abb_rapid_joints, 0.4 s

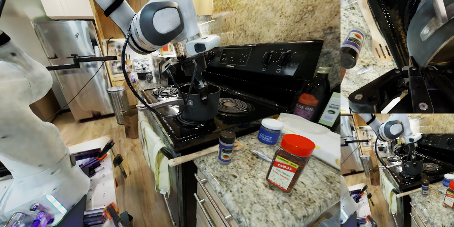R joints -10 -11 8 -149 -7 155 30, 504 -28 170, 28 -9 -95, 42 91 3, 6. Camera 197 -389 356, 37 81 -45, 89 -44 -7
MoveAbsJ [-10.5,-11.3,8.4,-148.6,-6.6,154.8,30.1], vmax, fine, tool0;
g_MoveTo 5.9;

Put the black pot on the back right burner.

MoveAbsJ [-9.2,-13.6,7.3,-147.9,-3.3,152.8,27.0], vmax, fine, tool0;
g_MoveTo 0.2;
